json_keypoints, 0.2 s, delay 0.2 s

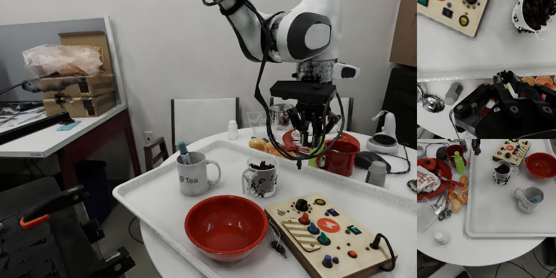R 727 -95 121, 2 0 -100, 0 100 0, 19. Camera 155 -369 396, 59 71 -39, 75 -66 -7
{"arm": {"points": [724.7, -95.0, 240.9, 727.2, -115.0, 120.9, 727.1, -75.9, 120.8]}}

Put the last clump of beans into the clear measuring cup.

{"arm": {"points": [715.1, -93.0, 249.6, 714.5, -103.6, 129.7, 714.4, -83.6, 129.6]}}
